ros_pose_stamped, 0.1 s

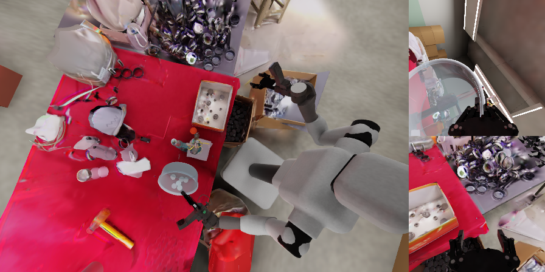R 455 -349 195, 80 -8 -59, -11 -99 -1, 70. L 410 399 221, 84 -21 50, -50 2 86, 6. Camera 425 195 1119, 8 -11 -99, -80 -60 0
right_pose: {position: {x: 0.4549, y: -0.3488, z: 0.1948}, orientation: {x: 0.890, y: -0.050, z: 0.453, w: 0.020}}
right_gripper: {position: 0.0702}
left_pose: {position: {x: 0.4101, y: 0.3992, z: 0.2206}, orientation: {x: 0.411, y: 0.290, z: 0.566, w: 0.653}}
left_gripper: {position: 0.0063}

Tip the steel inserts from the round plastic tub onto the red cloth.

right_pose: {position: {x: 0.4548, y: -0.3490, z: 0.1946}, orientation: {x: 0.890, y: -0.050, z: 0.453, w: 0.020}}
left_pose: {position: {x: 0.4167, y: 0.4041, z: 0.2277}, orientation: {x: 0.439, y: 0.281, z: 0.566, w: 0.639}}
left_gripper: {position: 0.0000}
